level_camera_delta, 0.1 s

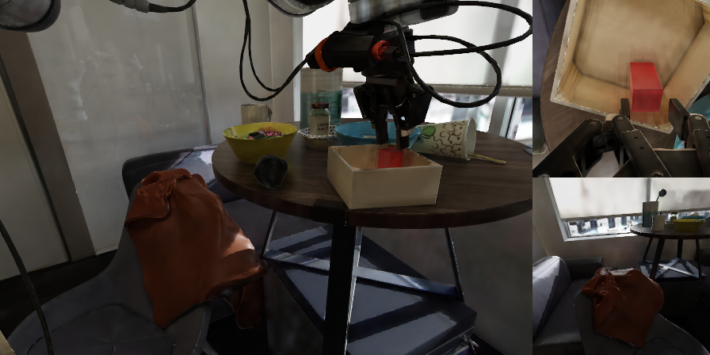R 206 129 476, 21 97 9, -41 0 91, 41. Camera 209, -2 36 93, 100 5 0

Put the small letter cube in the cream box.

R501460517504489496501
